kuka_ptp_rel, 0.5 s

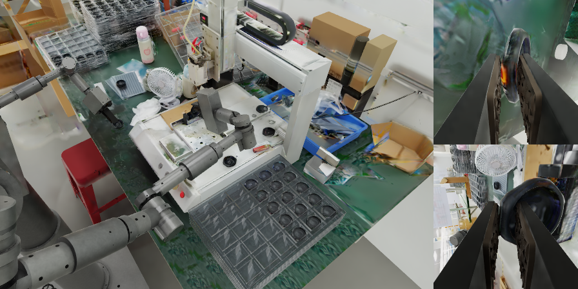R joints 154 -104 -57 -34 53 82 2, 625 33 273, 1 90 -43, 1 -43 -90, 11. L joints 84 108 -116 -92 -49 85 -10, 383 399 53, 27 -66 -70, 27 -65 71, 10. Camera 176 -721 1007, 40 55 -74, 81 -59 0

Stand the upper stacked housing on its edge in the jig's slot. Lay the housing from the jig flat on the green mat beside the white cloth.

R: PTP_REL {A1 -0.07, A2 -0.29, A3 0.03, A4 0.57, A5 0.32, A6 -0.54, A7 -1.32}
R: GRIP(6.6)
L: PTP_REL {A1 0.02, A2 0.06, A3 -0.03, A4 0.39, A5 -0.02, A6 -0.31, A7 0.54}
L: GRIP(5.2)
